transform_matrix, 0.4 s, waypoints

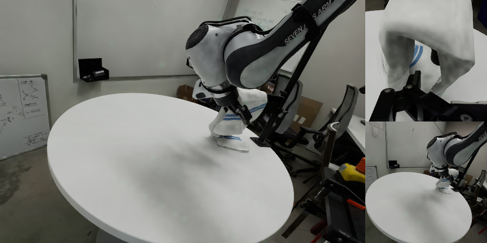R 509 -165 151, -35 -69 -63, -90 43 3, 87. Camera 378 460 360, 44 -79 -42, -78 -57 26
matrix: -0.250 -0.904 -0.346 0.509 -0.583 0.426 -0.692 -0.165 0.773 0.029 -0.633 0.151; gripper: 0.087

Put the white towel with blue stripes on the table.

matrix: -0.276 -0.901 -0.335 0.501 -0.580 0.434 -0.690 -0.168 0.767 0.003 -0.642 0.141; gripper: 0.046
